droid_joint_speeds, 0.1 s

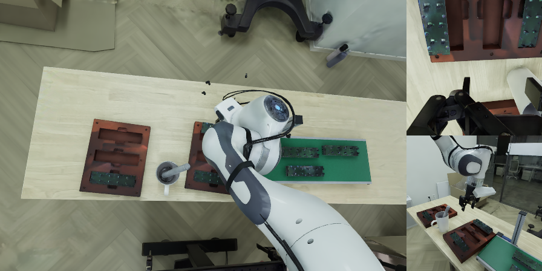R joints -11 26 9 -113 12 135 -90, 596 22 190, -6 21 -97, -98 17 10, 70. Camera 454 204 1004, 20 -18 -96, -3 -98 18

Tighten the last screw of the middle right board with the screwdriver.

[-0.09, -0.25, 0.13, -0.24, 0.33, -0.15, -0.15, 0.21]
